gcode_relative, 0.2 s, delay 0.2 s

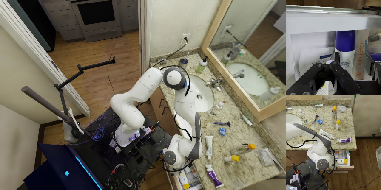R 454 91 -79, 32 34 -89, 43 78 45, 45. Camera 296 -186 996, -35 39 -85, 74 67 0

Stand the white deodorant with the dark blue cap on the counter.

G91 G1 X1.4 Y0.7 Z-3.4 A0.0 B0.0 C0.0 S45.3
